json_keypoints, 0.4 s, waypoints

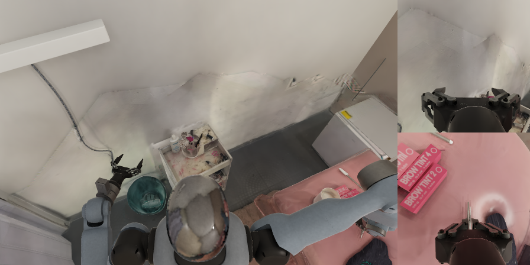R 98 -749 262, 3 -35 -93, -57 -77 27, 8. L 418 317 427, 92 -28 -27, -28 -96 3, 103. Camera -101 -11 1398, 55 1 -83, -2 -100 -2
{"right": {"points": [93.9, -706.6, 373.8, 106.1, -738.2, 257.9, 90.1, -759.8, 265.5]}, "left": {"points": [307.2, 349.9, 459.4, 400.6, 257.6, 428.5, 435.1, 375.8, 425.4]}}

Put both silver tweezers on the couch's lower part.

{"right": {"points": [94.6, -707.1, 367.4, 104.8, -742.0, 252.6, 93.4, -757.5, 258.0]}}
